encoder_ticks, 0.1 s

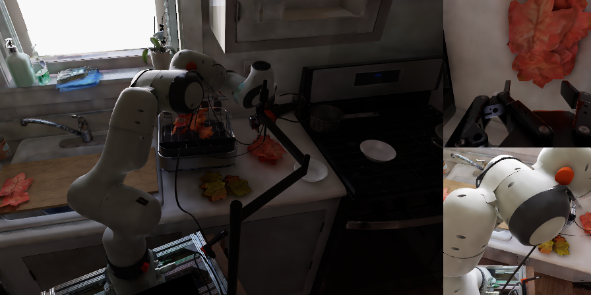R joints -49 38 -17 -89 18 141 -70, 350 -690 117, 14 -24 -96, 7 97 -23, 75. Camera -635 10 936, 71 -35 -61, -44 -90 1
1490,2481,1852,1035,2255,3651,1255,75

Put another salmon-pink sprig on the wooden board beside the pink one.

1469,2520,1869,1092,2275,3623,1248,75
